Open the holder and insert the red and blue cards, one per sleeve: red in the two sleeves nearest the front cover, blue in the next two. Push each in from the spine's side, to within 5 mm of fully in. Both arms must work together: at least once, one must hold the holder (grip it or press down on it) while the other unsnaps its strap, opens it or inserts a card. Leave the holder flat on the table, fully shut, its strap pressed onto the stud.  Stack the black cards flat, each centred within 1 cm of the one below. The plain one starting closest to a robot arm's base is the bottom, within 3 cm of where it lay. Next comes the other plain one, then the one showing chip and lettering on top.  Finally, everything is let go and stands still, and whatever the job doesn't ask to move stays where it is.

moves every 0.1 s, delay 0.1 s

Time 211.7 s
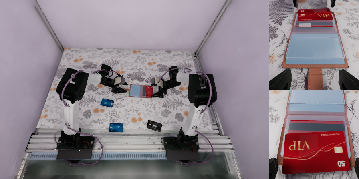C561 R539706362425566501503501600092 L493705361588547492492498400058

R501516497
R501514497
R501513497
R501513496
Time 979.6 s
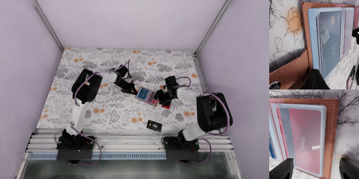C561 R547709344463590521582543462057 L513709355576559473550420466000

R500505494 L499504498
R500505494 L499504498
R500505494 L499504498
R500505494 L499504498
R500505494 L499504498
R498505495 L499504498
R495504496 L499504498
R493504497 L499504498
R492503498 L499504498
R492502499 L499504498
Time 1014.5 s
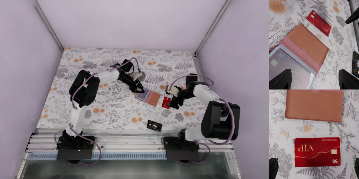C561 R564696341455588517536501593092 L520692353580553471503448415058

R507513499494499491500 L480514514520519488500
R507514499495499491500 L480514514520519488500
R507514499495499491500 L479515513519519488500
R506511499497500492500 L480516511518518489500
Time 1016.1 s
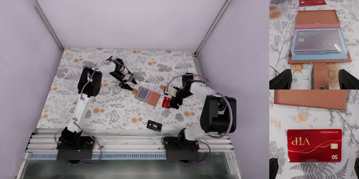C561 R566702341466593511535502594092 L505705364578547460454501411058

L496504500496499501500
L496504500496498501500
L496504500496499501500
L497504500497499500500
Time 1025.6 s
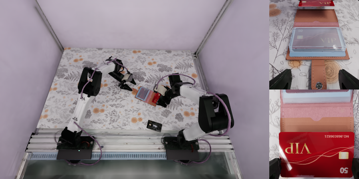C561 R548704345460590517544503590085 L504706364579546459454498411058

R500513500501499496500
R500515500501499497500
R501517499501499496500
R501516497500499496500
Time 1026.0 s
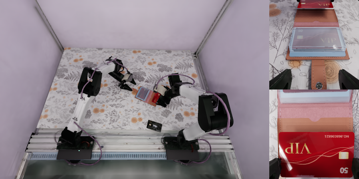C561 R548705346460590517544503590085 L504706364579546459454498411058

R501514496500499496500
R501511496500499497500
R501511496500499497500
R501511495500499497500
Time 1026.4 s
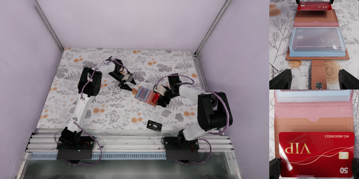C561 R548706346460590517544502590085 L504706364579546459454498411058

R501511495500499497500
R501510495499499497500
R501505498
R501502501
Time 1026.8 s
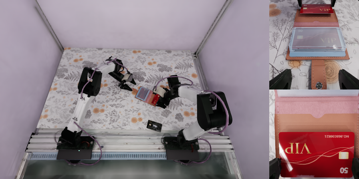C561 R548708345462591516543502590085 L504706364579546459454498411058

hold
hold
hold
hold
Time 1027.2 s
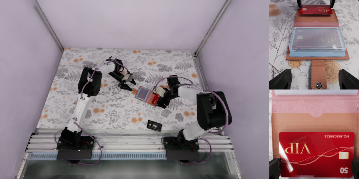C561 R549709345463591517543501590085 L504706364579546459454498411058

hold
R499499499500500500514
R499500499500500500509
R500499499500500500507
R500500500
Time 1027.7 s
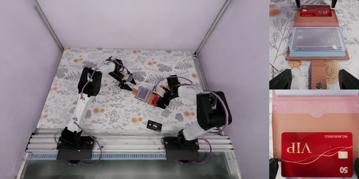C561 R548709345462591517543501590092 L504706364579546459454498411058

hold
hold
R502499499503500507500
R503499499506500514500
R504498498509499521500
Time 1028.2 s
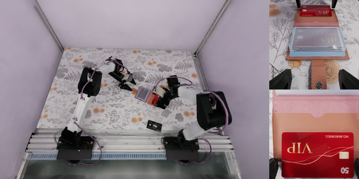C561 R549709344461591517543502590092 L504706364579546459454498411058

R503493502512499526500
R501492503513498528500
R500492502514497528500
R498495502511497520500
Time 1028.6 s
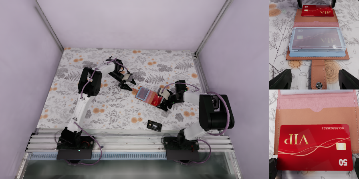C561 R552710343443578525545503589092 L504706364579546459454498411058

R495498503508496514500
R494499503505496508500
R496499502503497505500
R497498499501498504500
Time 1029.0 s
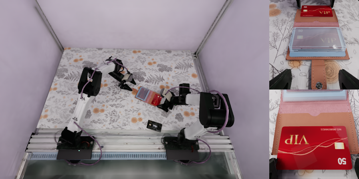C561 R552710344434569530544502590092 L504706364579546459454498411058

R497498498501498503500
R498498498500499503500
R498498498500499503500
R498498498500499503500
R498498499500499503500
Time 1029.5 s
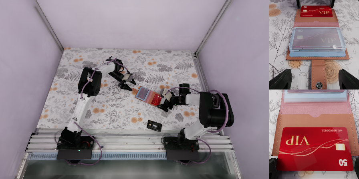C561 R552710344434568530543502590092 L504706364579546459454498411058

hold
hold
hold
hold
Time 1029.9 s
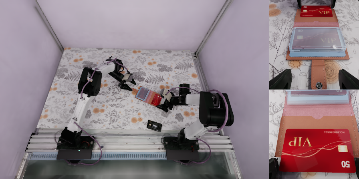C561 R551709344432567529542503591092 L504706364579546459454498411058

hold
R501500501500500499495
R501500501500500500495
R501500501500500500492
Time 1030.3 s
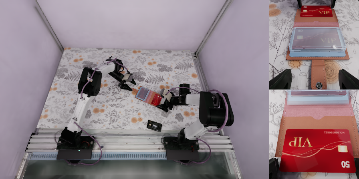C561 R551709344432567529542503591090 L504706364579546459454498411058

R500500501500500500492
R500500500500500500492
R500500500500500500492
R500500500500500500495
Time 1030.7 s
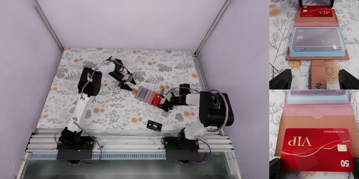C561 R551710344432567529542503591084 L504706364579546459454498411058

R500500500500500500495
R500494500500500500506
R500489500
R500483500
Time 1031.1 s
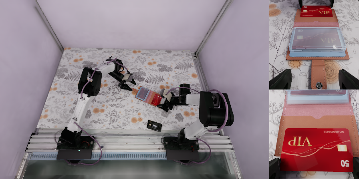C561 R551709343432567529542503591084 L504706364579546459454498411058

R500478501
R500480504
R500486504
R492491506499500495500
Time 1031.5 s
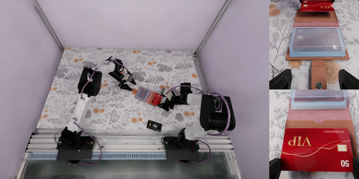C561 R551706343432567529542504591084 L504706364579546459454498411058

R486491508497500492500
R483490512497500490500
R489491511498502491500
R494494510497504491500
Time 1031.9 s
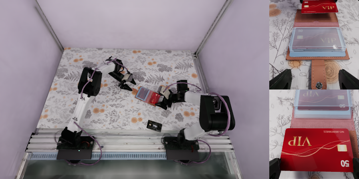C561 R546704345433570525539505592084 L504706364579546459454498411058

R496496508497504491500
R494495509498503491500
R494494509498503491500
R495496508498503491500
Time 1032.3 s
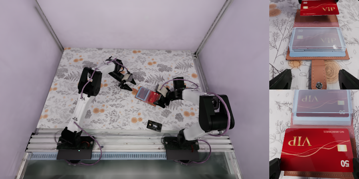C561 R544703346437574523539505592084 L504706364579546459454498411058

R495497507498503491500
R495498507498503492500
R498499506498503493500
R501500505498503494500
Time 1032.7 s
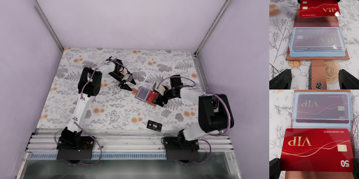C561 R541701347441577521539505592084 L504706364579546459454498411058

R502501505499503495500
R502500504500503496500
R501500504500503496500
R501499505501502497500
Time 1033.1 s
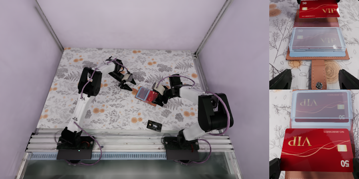C561 R541702347442579521541506591084 L504706364579546459454498411058

R501499505501502497500
R501498504
R501499502
hold
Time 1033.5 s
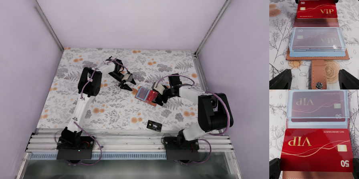C561 R542702348445581522542504590084 L504706364579546459454498411058

hold
hold
hold
R496499500502504501500 L508503495500499501500
R494499500502508501500 L515506491501499502500
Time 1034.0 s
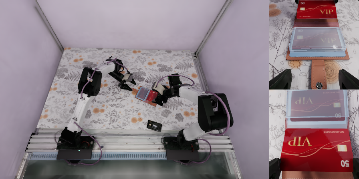C561 R542702348446581522543504590084 L504706364579546459454498411058

R494499500503508500500 L514506491
R495500499503509500500 L518506491502499502500
R497501501503510500500 L517507493503499502500
R498502501503510500500 L514509494502498503500
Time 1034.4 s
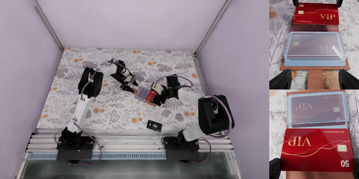C561 R539701348447581526548503587084 L508706360579546459455497411058

R499502501503509500500 L511509497503498503500
R500502502503506500500 L507507500503498503500
R501502502503504500500 L503506502503498502500
R501503501502502500500 L502508502502499502500
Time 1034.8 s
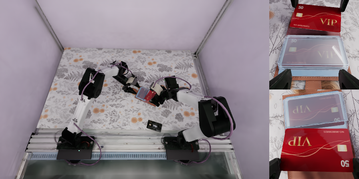C561 R539702348450581531554502584084 L511707359578547459456497410058

R501505500 L501511501
R500505499 L501512500
R500505498 L502514500
R500505498 L502517499
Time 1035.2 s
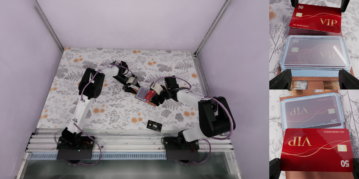C561 R538701349450580532555501583084 L511707359579547460456498410058

R501506498 L502519498
R501506498 L501518497
R501505498 L500519496500499503500
R501503499 L499518496499499503500
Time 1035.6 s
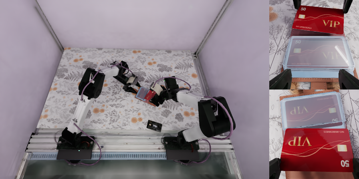C561 R539702349450580532555501583084 L512708360579547461456499410058

L499517497499499503500
L500513498
L500513499
L500512498
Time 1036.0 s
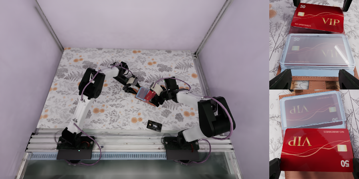C561 R539703349450580533555501583084 L512709359579547461457499410058

L500510498
L500508498
L499507498
L499506498
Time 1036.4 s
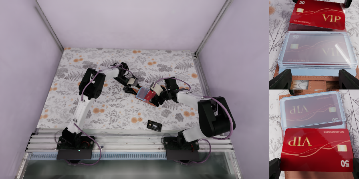C561 R539703349450580533555501583084 L512711359578549462457499410058

L499505499
L499505499
L499504499
L499504499
L499504499
L499504499
L499504499
L499504499
L499504499
L499504499
L499504499
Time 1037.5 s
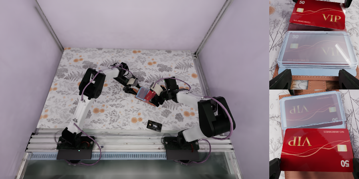C561 R539703349450580533555501583084 L512711359579548462457499410058

L499504499
L500503500
L500504500
L499503500
R500501499 L500503500
R500503499500500501500 L500503500
R500504499 L499503500
R500505500 L500503500
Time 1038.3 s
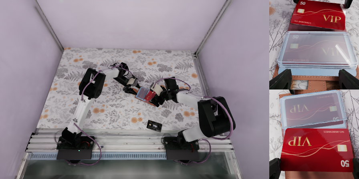C561 R539703348450580532555501583084 L512711359579547461457498410058

R499502503502501502500 L500503500
R498501505504501502500 L500503500
R498500505504501502500 L499503500
R498499506503501502500 L499503500
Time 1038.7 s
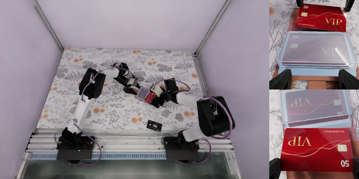C561 R539705347450581532556502583084 L512711359579547461457499410058

R498498506502501502500 L500503500
R498497506 L499503500
R498497506 L499503500
R498497506 L499503500
R498497505 L499503500
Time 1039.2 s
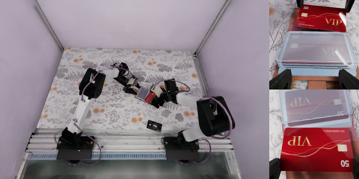C561 R539705347450580532556501583084 L512711359579547461457499410058

R499497505 L499503500
R499497503 L500503500
R499498501 L499503500
L499503500
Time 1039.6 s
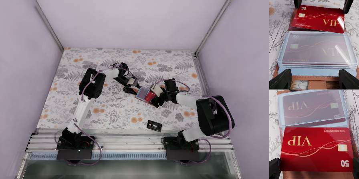C561 R539705348450579534556501583084 L512711359579547461457499410058

L499503500
L499503500
L500503500
R498500500499499497500 L499503500
R496500502497499495500 L499503500
R494501504498499498500 L499503500
R492501506500498501500 L499503500
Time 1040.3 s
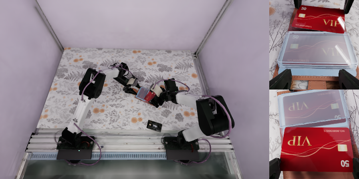C561 R538705348450580533556501583084 L512711359579547461457499410058

R493501506502497503500 L499503500
R493500507502496504500 L499503500
R492500507502495505500 L499503500
R492500507502494505500 L499503500
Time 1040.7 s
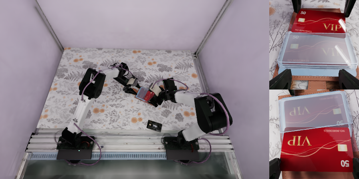C561 R536706349447579532554503584084 L512711359579547461457499410058

R494499505502495504500 L500503500
R496498504502496502500 L499503500
R497498503501497501500 L499503500
R498498503 L499503500
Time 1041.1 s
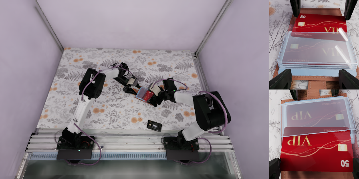C561 R535706350444577531552503585084 L512711359579547461457499410058

R498498503 L499503500
R498498503 L499503500
R499498502 L499503500
R500498502 L499503500
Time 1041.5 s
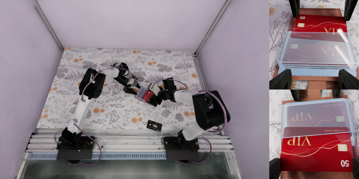C561 R534706350443576530550503586084 L512711359579547461457499410058

R500498501 L500503500
L499503499
L499503500
L499503500
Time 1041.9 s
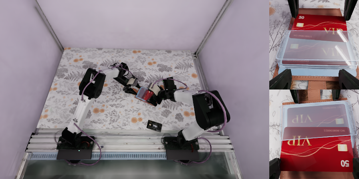C561 R534706351442576530550503587084 L512711359579547461457499410058

L499503500
L499503500
L499503499
L499503500
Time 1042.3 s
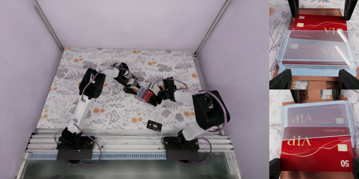C561 R534706351442576530550503587084 L512711359579547461457499410058

L500503500
L499503500
L499503500
R498500503500498500500 L499503500
R496500505500495500500 L499503500
R493501508500493500500 L499503500
R492503507500491501500 L499503500
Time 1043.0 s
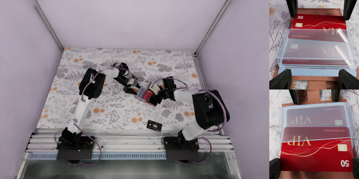C561 R534705352442576529548503587084 L512711359579547461457499410058

R494503504500492501500 L499503500
R494502503501495502500 L499503500
R493502502502497502500 L499503499
R492503503502498503500 L499503500
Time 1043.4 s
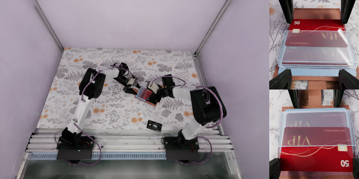C561 R532706353440576525544504590084 L512711359579547461457499410058

R490504504503498504500 L499503500
R491503504503498503500 L500503499
R494502503502499502500 L500502499
R496502502 L500502499
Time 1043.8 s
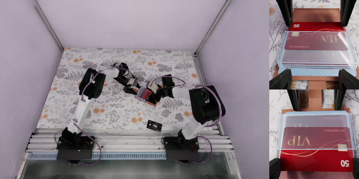C561 R531707354438575525543504590084 L512711359579547461457499410058

R496502502 L500502499
R496502502 L499502500
R496502502 L499502500
R496502502 L500502500
R497502502 L500502499
R498501501 L499502500
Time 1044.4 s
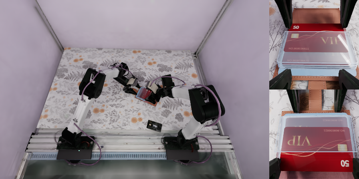C561 R531707354437574526542504591084 L512711359579547461457499410058

L500502500
L500502500
R502501499 L499502500
R502501499 L499502499
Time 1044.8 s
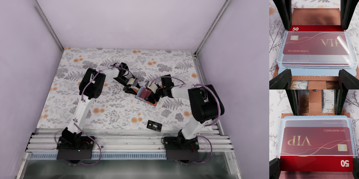C561 R530707355437573526542504591084 L512711359579547461457499410058

R502502499 L500502500
R502501499 L500502500
R502501499 L500502499
R502501499 L500502500
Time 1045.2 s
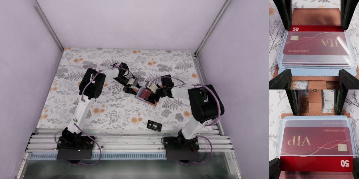C561 R530707355437573526542504591084 L512711359579547461457499410058

R502501499 L499502500
R502501499 L499502500
L500502500
L500502499
R501501499500500500514 L500502500
R501501499500500500509 L499502500
R501500499500500500507 L499502500
L499502500
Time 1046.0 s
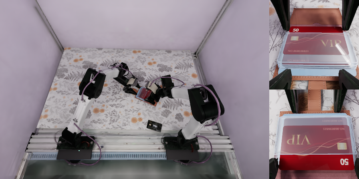C561 R530707355438574527543503590092 L512711359579547461457499410058

R499498500 L500502499
R499498500 L500502500
R499486500 L499502500
R498474499 L499502499
R498475499 L499502500
R497479501 L500502500
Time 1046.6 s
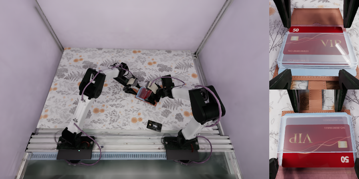C561 R531705354438574527543503590092 L512711359579547461457499410058

R498488502 L499502500
R499496500 L499502500
R498496501 L500502499
R498496502 L500502500
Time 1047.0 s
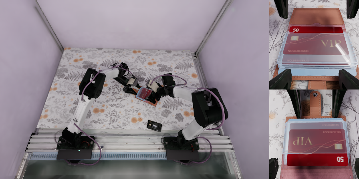C561 R531702354438574527543503590092 L512711359579547461457499410058

R498497501 L500502500
L499502499
L499502500
L499502499
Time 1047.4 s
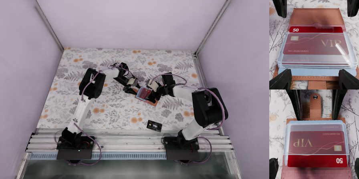C561 R530701354438574526542504590092 L512711359579547461457499410058

L500502499
L500502500
L499502500
L499488500
L499474499
R499499502498507499495 L489473504
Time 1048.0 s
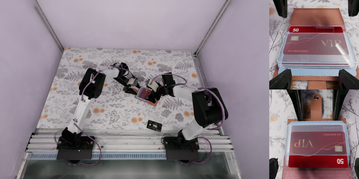C561 R530701354437573526542504591092 L512711359579547461457498410058

R498498502496514498495 L478472509500500499500
R498497504494521497492 L468471513499500497500
R498496505494523496492 L465470516498500494500
R500496506496522496492 L470468518499499491500
